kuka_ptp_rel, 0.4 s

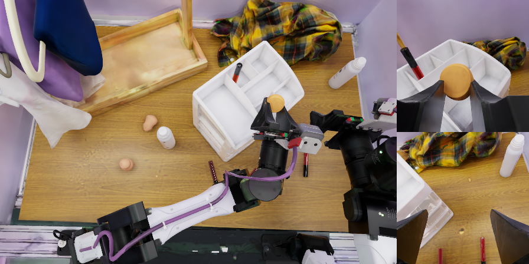R joints -7 55 48 -13 -5 6, 338 -326 247, 94 -3 -33, -7 -99 -12, 86. L joints -69 128 99 50 -59 30, 352 -176 282, 97 -15 19, -11 -98 -19, 31. Camera 146 -4 826, 24 0 -97, 2 -100 1

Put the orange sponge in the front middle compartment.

L: PTP_REL {A1 0.02, A2 0.26, A3 -0.58, A4 0.38, A5 -0.03, A6 0.05}
L: GRIP(46.7)
